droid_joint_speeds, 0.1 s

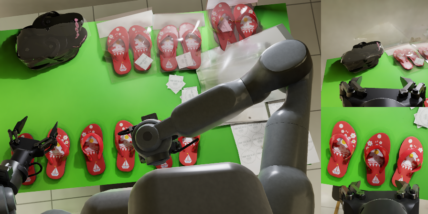R joints 11 70 -80 122 158 8 80, 169 -10 100, -9 -6 -99, 20 -98 4, 84. L joints 117 -69 -72 -137 -24 34 32, 293 320 231, 78 -24 -58, -28 -96 2, 89. Camera 114 0 1339, 16 -2 -99, -10 -100 0

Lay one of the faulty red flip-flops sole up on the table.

[-0.16, 0.07, -0.10, -0.36, -0.03, -0.13, -0.12, 0.09, 0.23, 0.25, 0.03, 0.00, -0.37, -0.15, -0.39, 0.00]
